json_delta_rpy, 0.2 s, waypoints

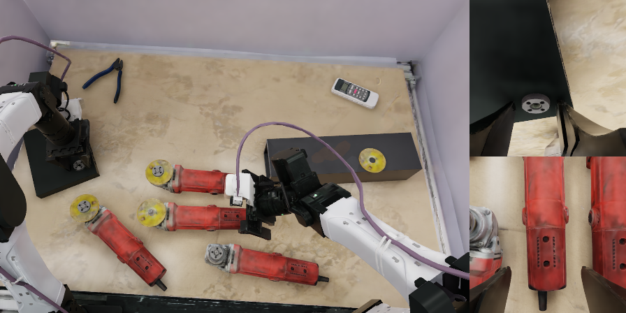R 236 -50 84, 0 79 -61, 100 0 -1, 73. L 364 370 38, -1 0 -100, 18 -98 0, 46. Camera 42 -24 822, 41 -1 -91, 3 -100 2

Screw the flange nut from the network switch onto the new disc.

{"right": {"position": {"x": 0.4, "y": 0.0, "z": 0.1}, "rotation": {"roll": 0.0, "pitch": -0.1, "yaw": 0.0}, "grip": 0.78}, "left": {"position": {"x": 0.1, "y": 0.0, "z": 0.1}, "rotation": {"roll": 0.1, "pitch": 0.1, "yaw": 0.0}, "grip": 0.44}}
